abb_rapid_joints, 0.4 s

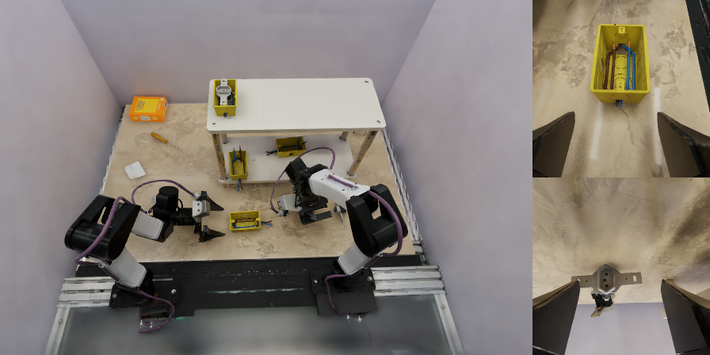R joints 24 91 51 -51 15 -74, 251 -277 53, 9 -25 -96, 99 15 6, 85. L joints -19 96 18 43 63 32, 214 75 44, 5 -97 -26, -100 -6 1, 86. Camera -166 -26 983, 50 -6 -87, -7 -100 3
T_ROB_R: MoveAbsJ [24.3,90.8,51.2,-50.6,15.3,-73.7], vmax, fine, tool0;
T_ROB_R: g_MoveTo 85.0;
T_ROB_L: MoveAbsJ [-19.5,95.9,17.9,43.2,63.0,31.7], vmax, fine, tool0;
T_ROB_L: g_MoveTo 85.6;

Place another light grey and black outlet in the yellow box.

T_ROB_R: MoveAbsJ [23.9,92.8,50.1,-52.6,17.4,-73.5], vmax, fine, tool0;
T_ROB_R: g_MoveTo 85.9;
T_ROB_L: MoveAbsJ [-19.5,95.9,17.5,44.4,64.9,31.2], vmax, fine, tool0;
T_ROB_L: g_MoveTo 85.7;
